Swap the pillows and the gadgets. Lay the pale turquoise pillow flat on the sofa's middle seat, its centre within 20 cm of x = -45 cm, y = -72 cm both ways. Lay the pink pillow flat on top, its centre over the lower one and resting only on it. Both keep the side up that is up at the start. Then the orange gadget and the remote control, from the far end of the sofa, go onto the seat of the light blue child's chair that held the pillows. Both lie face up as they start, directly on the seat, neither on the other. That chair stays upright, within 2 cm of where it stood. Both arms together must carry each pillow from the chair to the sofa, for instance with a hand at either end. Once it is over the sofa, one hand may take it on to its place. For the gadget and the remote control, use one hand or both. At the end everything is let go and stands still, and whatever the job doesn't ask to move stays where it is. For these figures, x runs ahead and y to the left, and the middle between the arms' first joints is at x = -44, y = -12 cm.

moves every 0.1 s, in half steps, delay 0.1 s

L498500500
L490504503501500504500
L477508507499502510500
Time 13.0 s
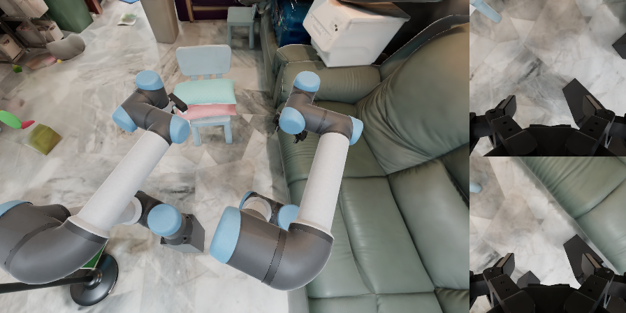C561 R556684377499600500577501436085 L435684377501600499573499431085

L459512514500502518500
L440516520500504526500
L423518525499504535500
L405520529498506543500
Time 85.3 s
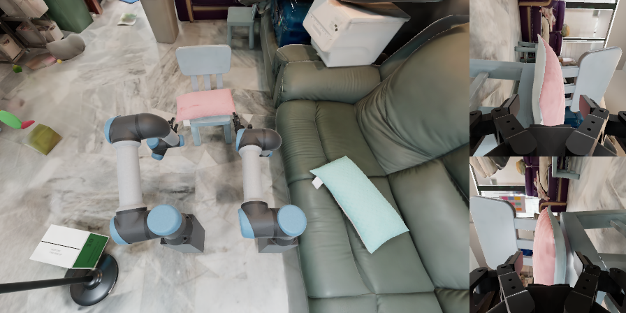C561 R496789496465500594501600500065 L392795487529493595498400493077

R491502534 L512500531
R490502532 L512500531
R490502530 L512500529
R490502528 L512500529
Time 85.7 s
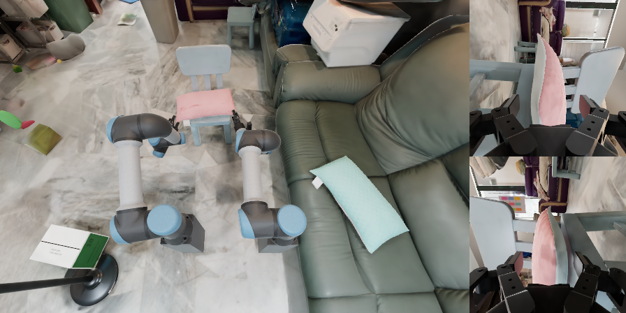C561 R496789500465500594501600500065 L393794491529493595498400493077

R490502528 L510500529
R491502525 L510500529
R491502523 L510500527
R493504521 L509500525
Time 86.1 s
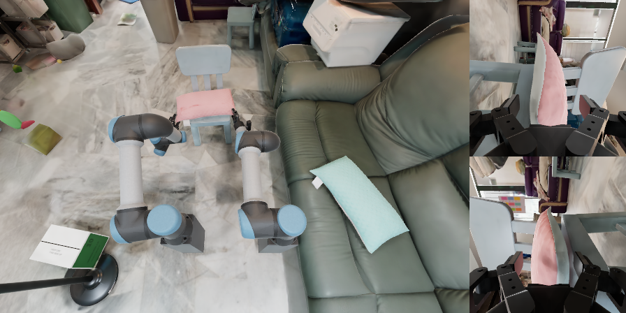C561 R495789504465500594501600500065 L394794495529493595498400493077

R493504519 L509500521
R492504517 L509500519
R492502517 L508500517
R494502515 L508500517
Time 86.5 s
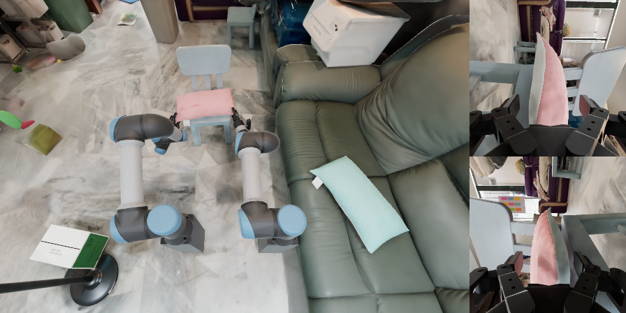C561 R494789506465500594501600500065 L395794497529493595498400493077

R494502513 L506500515
R493502511 L506500513
R493502511 L506500511
R495502509 L506500511
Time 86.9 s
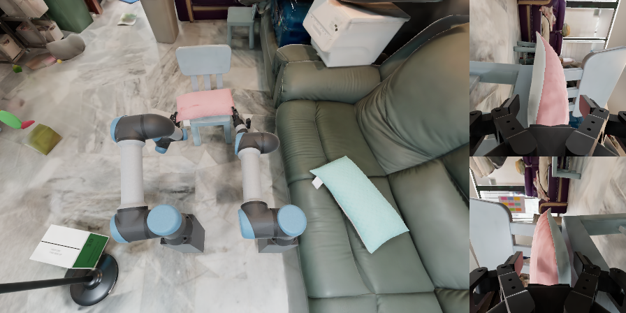C561 R494789508465500594501600500065 L396794499529493595498400493077

R495502509 L505500509
R495502507 L505502509
R495502507 L505502509
R495504507 L505502509
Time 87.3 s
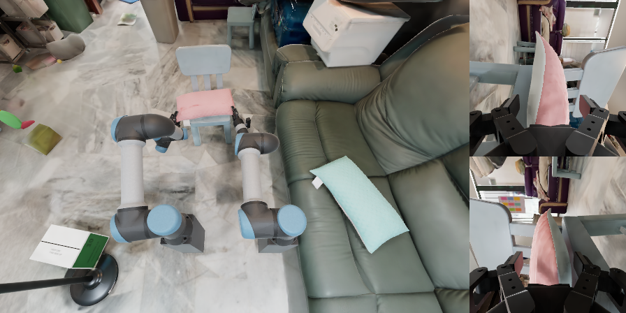C561 R494789509465500594501600500065 L396794500529493595498400493077

R495504507 L505502507
R495504507 L505500507
R495502507 L505500507
R495502507 L505500509
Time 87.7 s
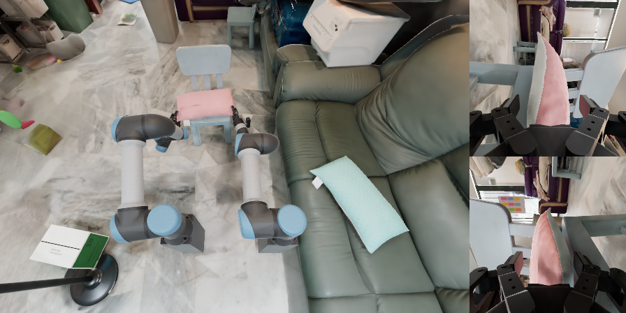C561 R494789510465500594501600500065 L396794501529493595498400493077

R495502507 L505502509
R495502505 L505502507
R494502503 L505502505
R494502503 L505502503
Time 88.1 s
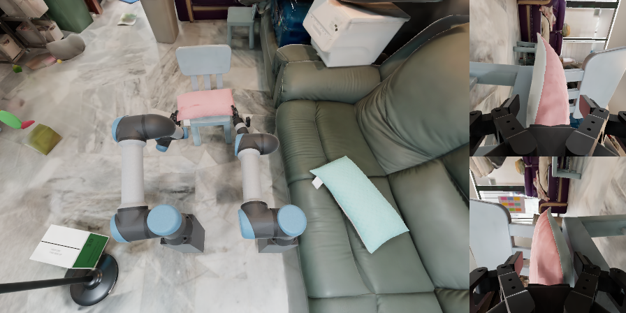C561 R494789511465500594501600500065 L396793502529493595498400493077

R496502501 L504502501
R496502501 L504502501
hold
hold
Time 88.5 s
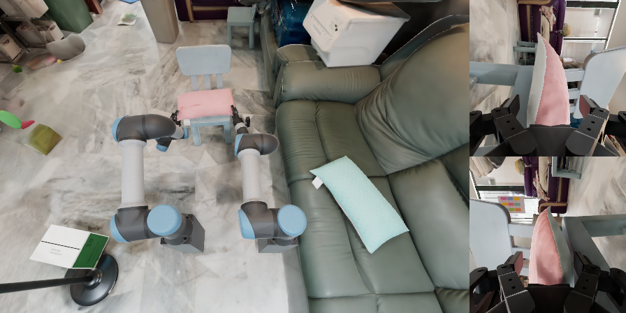C561 R493790511465500594501600500065 L397794503529493595498400493077

hold
hold
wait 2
R502500500500500500460 L498498500500500500460
R502500500500500500460 L498498500500500500460
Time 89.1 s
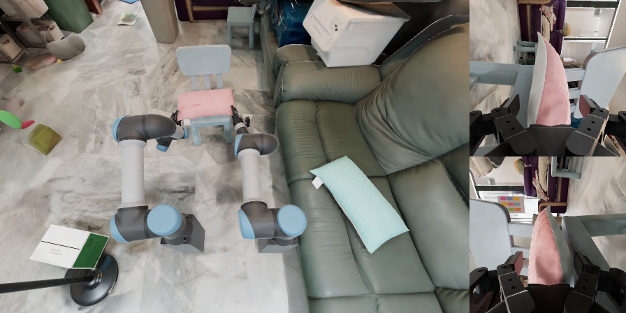C561 R493790511465500594501600500065 L397794503529493595498400493077

R502500500500500500460 L500498500500500500460
hold
R500500500500500500460 L498498500500500500460
R500500500500500500460 L498498500500500500460
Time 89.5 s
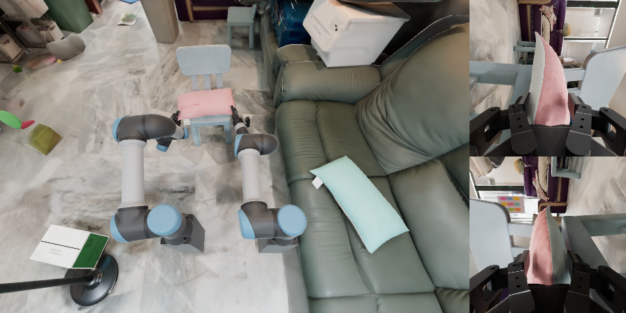C561 R493790511465500594500600500046 L397794503529493595498400493043

R500500500500500500460 L500498500500500500463
R500500500500500500460 L500498500500500500463
R500500500500500500460 L500498500500500500465
L500498500500500500465
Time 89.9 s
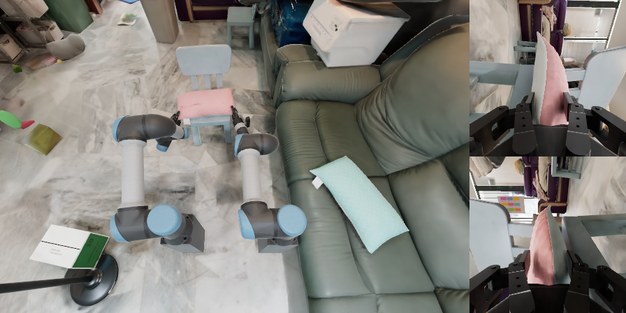C561 R493790511465500594500600500045 L397794503529493595498400494035

L500498500500500500465
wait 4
R501490492 L501490496
R502480486 L503482490
R503470479498500498490 L502472486500502498490
R505460477 L504466483
R505456475 L503462481
R505452475500502498490 L503460481500502498490
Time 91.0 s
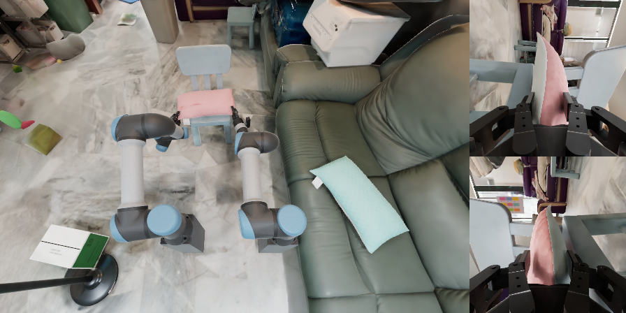C561 R493788509465501594501600499045 L397792501530494595497400494035

R505450475 L503458481
R505452475 L503458481
R505450475500502498490 L506460483500502498490
R505450475499504496490 L506462485500504498490
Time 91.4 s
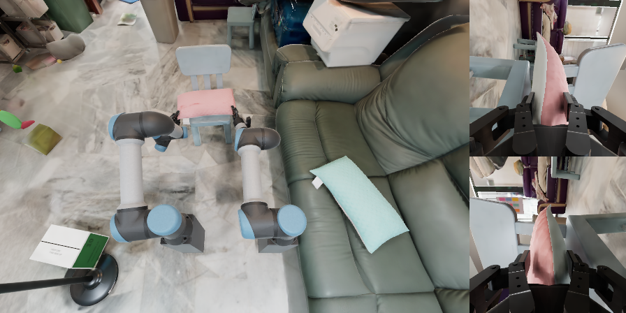C561 R494783506466502594501600498045 L398788498531494595496400495035

R507450475 L506462485497504496490
R507450475497504496490 L506464485
R507450475 L506464485
R507450475497504496490 L506464485497504496490
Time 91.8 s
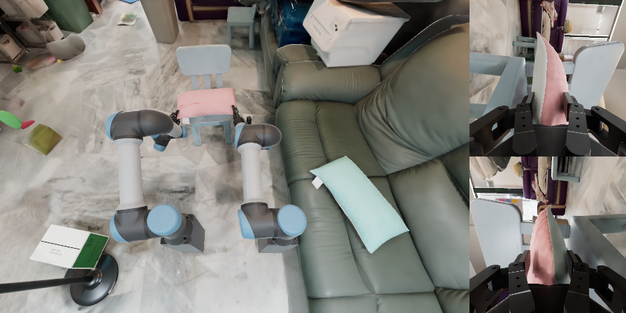C561 R495779503467503594502600497045 L399784496532495595495400496035

R506450473 L506464485
R507450475 L506466487
R507450475499504496490 L508466487497504496490
R507450475 L508466487
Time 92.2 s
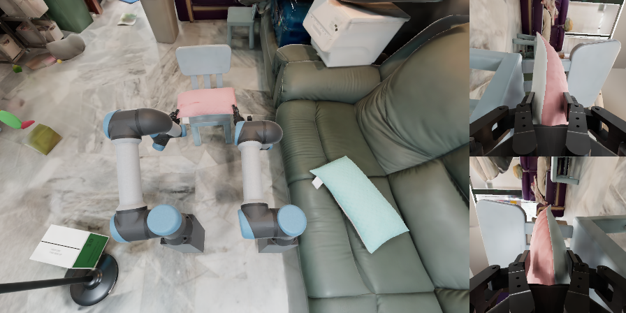C561 R496774499469505595503600496045 L400780494533496594494400497035

R509450475497504496490 L510466486497504496490
R509450475 L510466484
R509450475497504496490 L510468484497504496490
R511450474497504496490 L512468486
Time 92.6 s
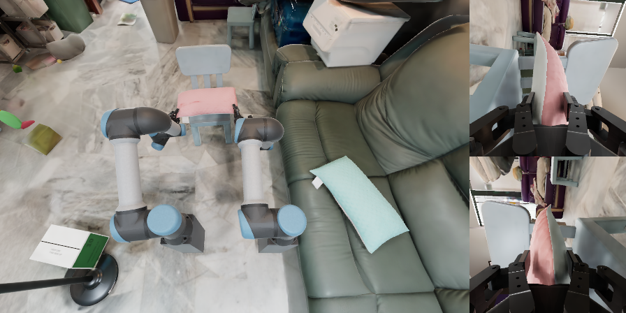C561 R497769496470507595504600494045 L401776492534496594493400499035

R511450474497504496490 L512468486497504496490
R511452474 L512468486
R513452474497504496490 L514470486497504496490
R513452476 L516470486497504496490
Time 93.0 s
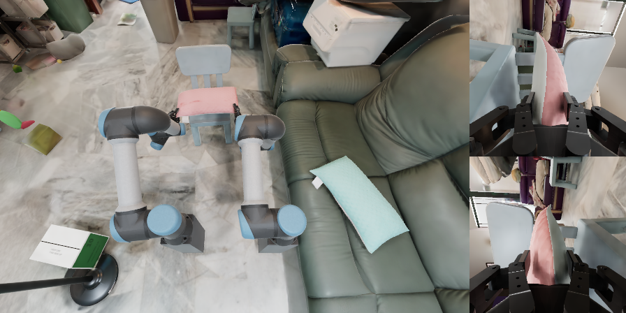C561 R499764492472509595506600493045 L402773490536497593491400500035

R515452476497504496490 L518470487495504497490
R517452475497504496490 L520470487495504497490
R517450475497504496490 L520470487495504497490
R517450473497504496490 L520470485495506497490
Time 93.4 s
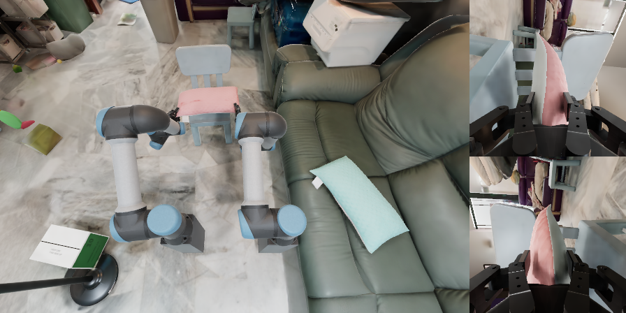C561 R500760489473511596507599491045 L404770489537498593490400502035

R517450473497504496490 L520470485497506496490
R517452475499504496490 L520470485497506496490
R519454475499504496490 L522472485
R521454475499504496490 L524472485498504498490
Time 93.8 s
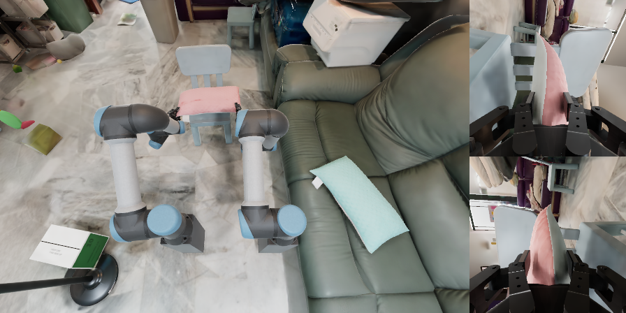C561 R502756486475513596508599489045 L406766487539499592489401504035

R523454475497504496490 L526472484496504499490
R523454475497504496490 L528472484
R525454474497504496490 L528472484495504497490
R525454474497504496490 L528472484495504497490
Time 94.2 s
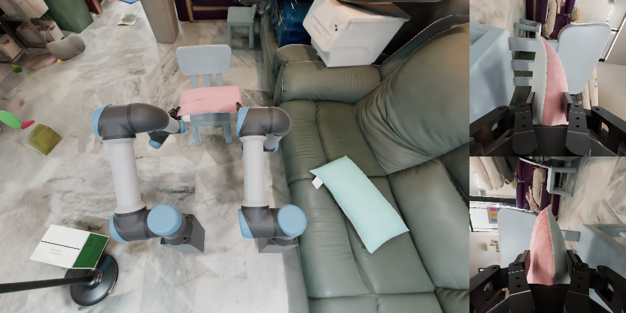C561 R504752483476514596509599488045 L408763485540500592488401505035

R523454475497504496490 L528474484495504497490
R521456475 L526476484
R516466482 L521482489
R511474488 L515488494
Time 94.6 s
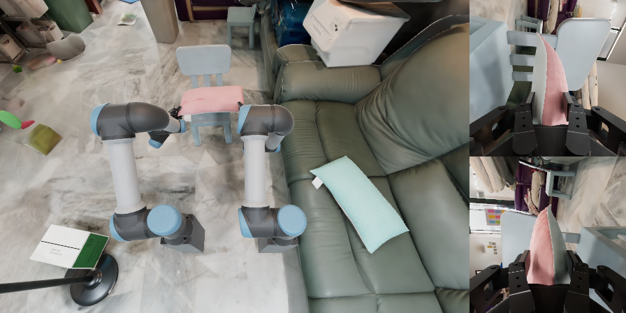C561 R507747480478516596510598486045 L411760483541501591487401507035

R507480495 L510492497
R504484499 L508496499
R502488500 L504498501
R500490502 L504500501
